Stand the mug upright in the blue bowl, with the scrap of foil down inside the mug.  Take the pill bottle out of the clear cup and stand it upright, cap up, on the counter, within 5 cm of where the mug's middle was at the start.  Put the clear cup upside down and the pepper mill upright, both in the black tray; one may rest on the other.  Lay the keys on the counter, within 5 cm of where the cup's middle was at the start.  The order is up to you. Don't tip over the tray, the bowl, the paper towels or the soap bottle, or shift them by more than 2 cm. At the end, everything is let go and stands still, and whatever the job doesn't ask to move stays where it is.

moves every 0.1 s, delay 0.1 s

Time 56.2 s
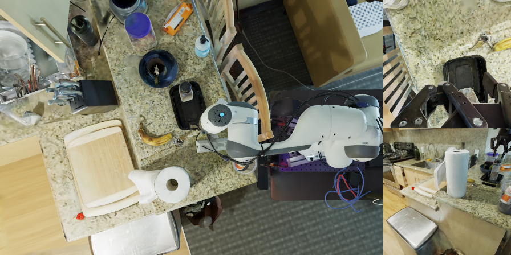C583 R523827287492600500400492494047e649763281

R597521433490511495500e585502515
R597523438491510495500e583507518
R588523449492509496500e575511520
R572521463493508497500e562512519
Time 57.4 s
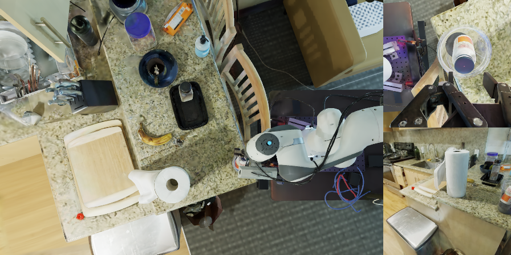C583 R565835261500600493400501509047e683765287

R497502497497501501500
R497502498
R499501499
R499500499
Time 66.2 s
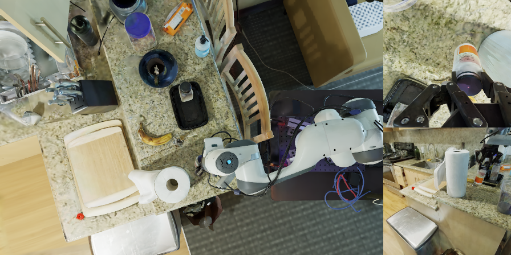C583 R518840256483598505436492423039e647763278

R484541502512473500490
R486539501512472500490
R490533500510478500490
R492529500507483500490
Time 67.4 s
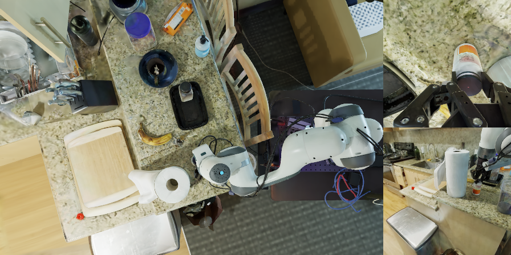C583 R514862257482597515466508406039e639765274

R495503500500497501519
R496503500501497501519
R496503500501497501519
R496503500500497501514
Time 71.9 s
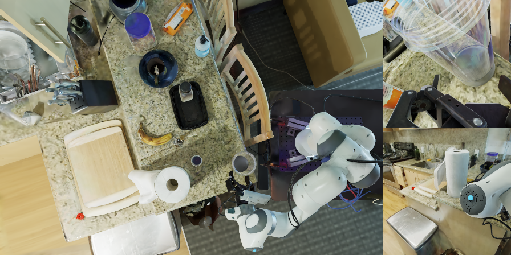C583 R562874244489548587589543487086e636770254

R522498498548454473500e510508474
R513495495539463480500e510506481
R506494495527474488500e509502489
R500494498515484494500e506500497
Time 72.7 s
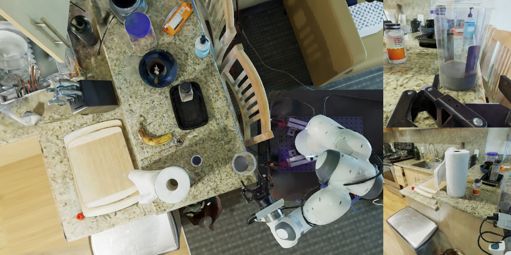C583 R572874242452506587588499548086e638774243

R496497502500496501500
R497498502500496501500
R499498502
R500499502
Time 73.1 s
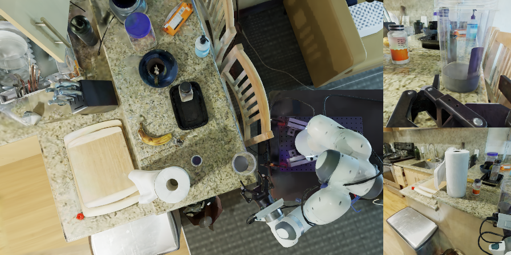C583 R570874242450505586586499550086e638774243

hold
hold
hold
R499503500
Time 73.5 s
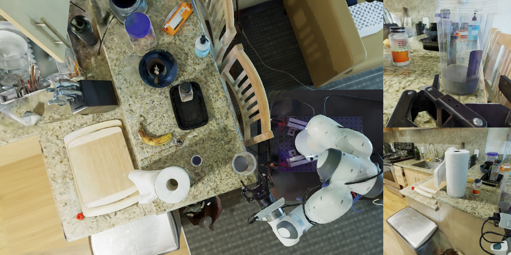C583 R571873243448504585585499552086e639773244

R499504500
R499503500
R500502499
hold
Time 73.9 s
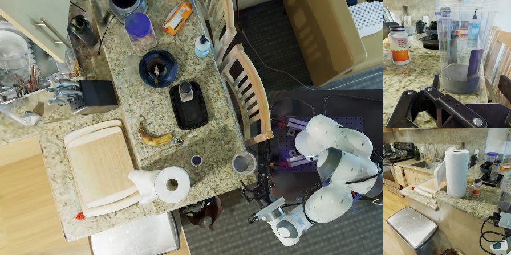C583 R570873243448505585585499552086e639773244

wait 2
R491501510
R482500521
R479501528
R479500532
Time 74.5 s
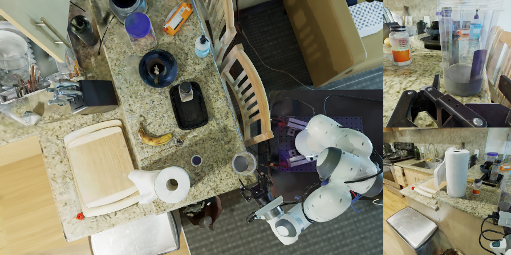C583 R568874245448505585585500553086e639773245

R484500527
R488499522
R492498516
R493498513
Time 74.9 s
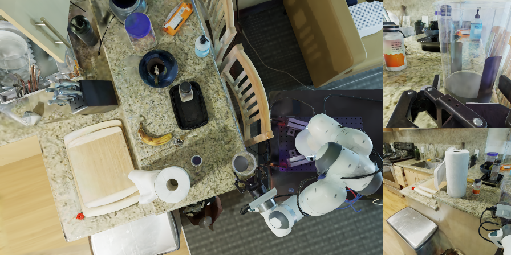C583 R563875253448505585586499552086e637772248

R495498511
R495498510
R496498508
R496498507
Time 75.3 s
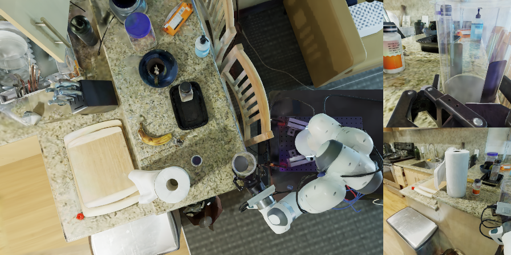C583 R561875256448505585585499552086e637771249

R497498505
R498498504
R498498503
R498498503
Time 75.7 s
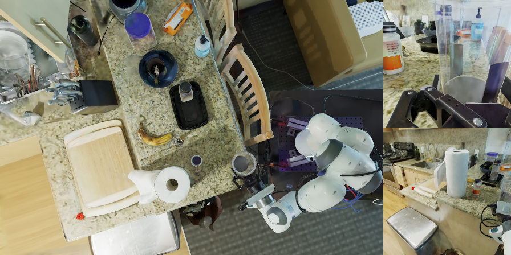C583 R561875257448505585585499552086e637771250

R499498503499501500460
R499499502499501500460
R500499500500500500460
R501499499500500500460
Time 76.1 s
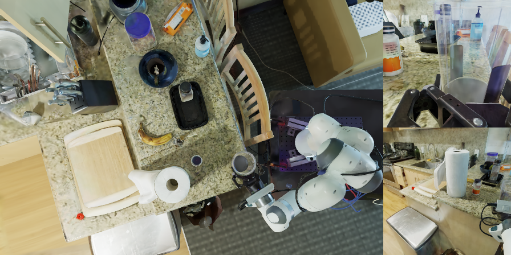C583 R560874258448506586586500552081e637771250

R501499499500500500460
R501499499500500500460
hold
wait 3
R499493500
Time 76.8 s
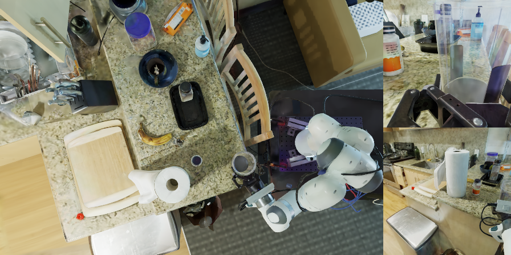C583 R560874257448506585585500552081e638771250

R497486501
R493474501
R490464502
R487453502
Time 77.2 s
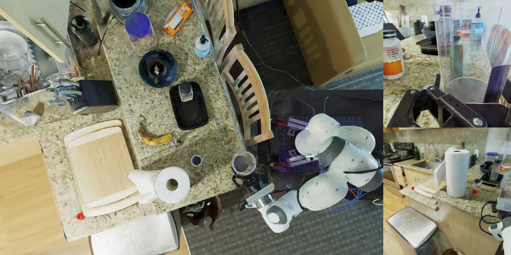C583 R559871257448507585586501552081e639769252

R486445503
R490456503
R494471503503500499490
R498484503504500499490
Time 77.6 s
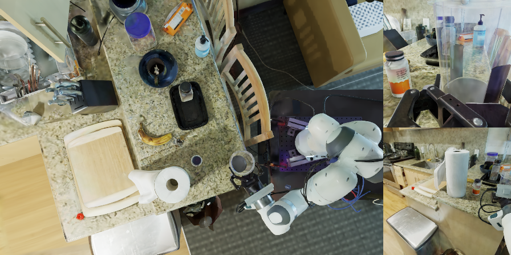C583 R556861257448508585585502552081e644766259

R499492504504500499490
R498495503504501500490
R498494502504501500490
R497495501504501500490
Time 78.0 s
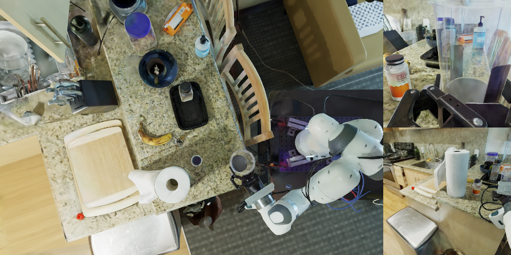C583 R556858258448508585585501552081e646765261

R498497500
R498499499
R499500498
R499501497
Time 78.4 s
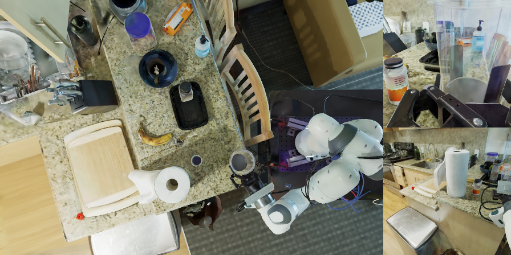C583 R556856259449506586586500552081e646765261

R498501497
R498501498
hold
hold
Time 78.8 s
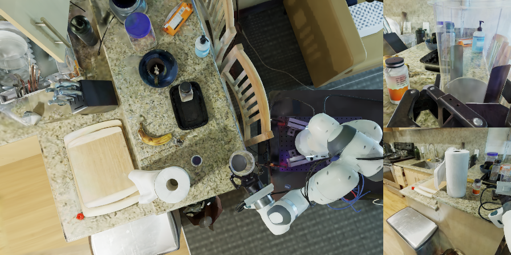C583 R555857258449506586586499552081e645766260

hold
hold
hold
R498495504494500507490
R495490507490500513490
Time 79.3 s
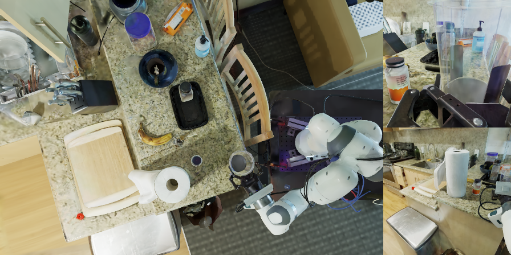C583 R555857258449505586586500551081e645766260

R491484511485500519490
R490481514483499522490
R489480516481499523490
R488481517480498523490
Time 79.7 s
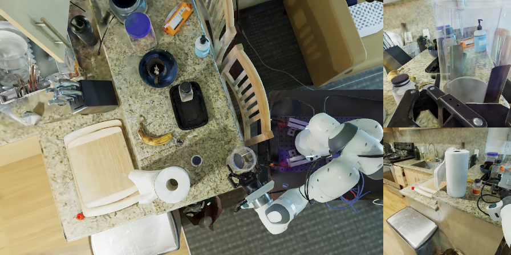C583 R552852260449505586585520549081e646765262

R488484518479497522490
R488485519479497522490
R488486520479497522490
R487486521479496522490
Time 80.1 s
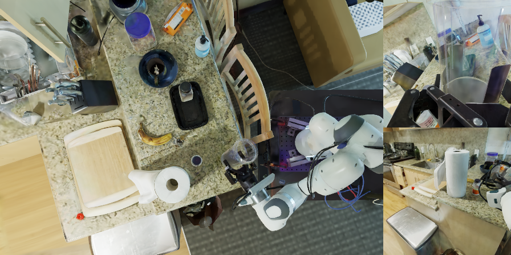C583 R547845264448506585577547544081e650763268

R486488521479496522490
R486488521479496522490
R486490521479496522490
R486490521479496522490
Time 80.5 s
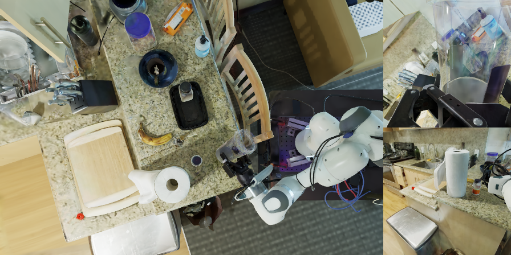C583 R542839270445507583562570535081e654762274

R485492521479496522490
R484493521479496522490
R484495521479496522490
R484496521479496522490
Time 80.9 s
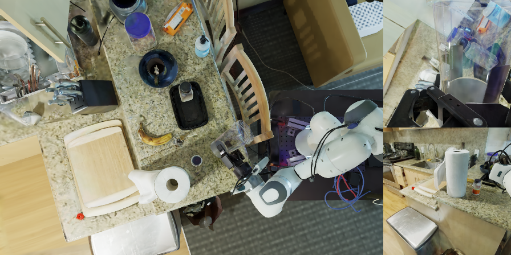C583 R536834277443507582543587522081e657762278

R483498521479495522490
R483500520479495522490
R483502520479495521490
R483503520479496521490
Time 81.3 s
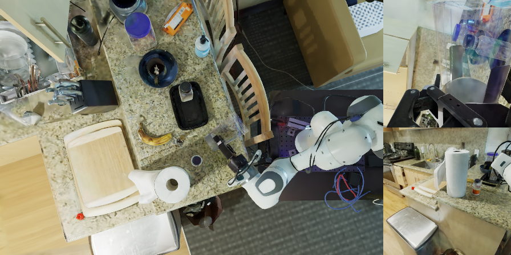C583 R531830283440507580523597509081e658762281

R483505520479496521490
R482505519479496521490
R481507519479495521490
R480508518479495521490
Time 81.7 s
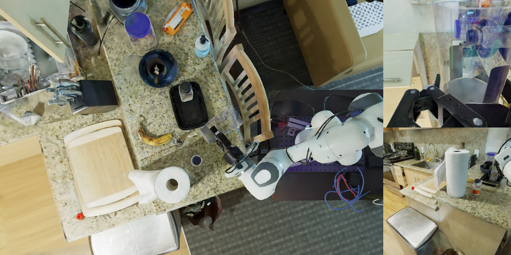C583 R525829291438506578498600491081e658762283

R480510518479496521490
R479511517479496521490
R478514516479496521490
R477516516479496521490
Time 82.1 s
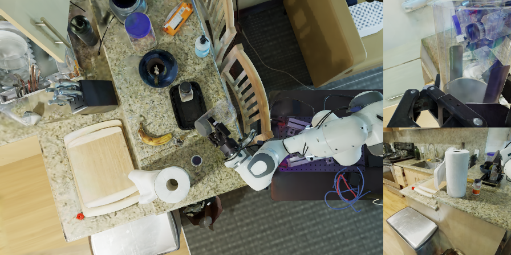C583 R520829298435504576475593474081e658762284

R477519516480496520490
R476520515480496520490
R477522514480496520490
R477522514479496520490
